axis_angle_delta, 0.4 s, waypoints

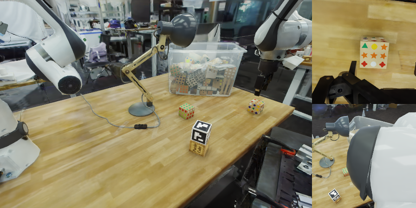R 273 -371 114, -4 0 -100, 18 98 -1, 88. Camera 241 478 452, 56 -66 -50, -77 -63 -2

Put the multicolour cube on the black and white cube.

position: -0.4 -2.1 -0.4; rotation: -0.01 -0.97 -0.22 2.2
